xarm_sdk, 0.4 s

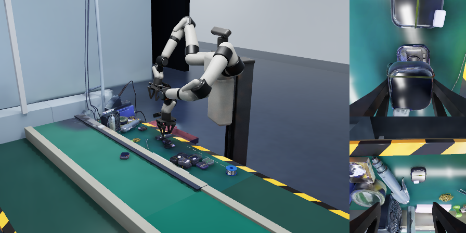R 305 -312 182, 29 10 -95, -35 94 -1, 56. L 326 5 61, 0 0 -100, -96 -29 0, 44. Camera 900 1768 842, -31 -89 -34, -94 33 0
right.set_servo_cartesian([305.4, -311.6, 182.4, -179.7, 17.9, -159.5])
right.set_gripper_position(528)
left.set_servo_cartesian([325.7, 4.7, 60.9, -179.8, -0.1, -72.9])
left.set_gripper_position(417)

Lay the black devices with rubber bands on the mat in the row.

right.set_gripper_position(538)
left.set_servo_cartesian([344.1, -59.6, 63.7, -180.0, 0.0, -73.7])
left.set_gripper_position(0)
